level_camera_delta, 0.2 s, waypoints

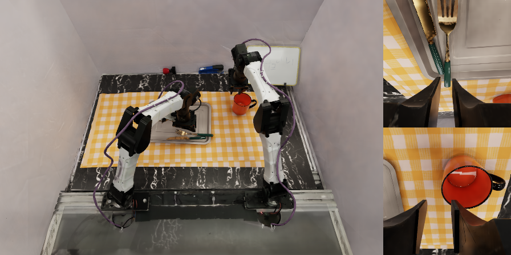R 204 807 685, 0 94 35, 100 0 -2, 34. L -11 879 515, 3 100 1, 13 -1 99, 12. Camera 952, -2 86 51, 100 2 0

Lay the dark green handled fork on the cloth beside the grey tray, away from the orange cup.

R500501498499500500501 L524511499500502497507
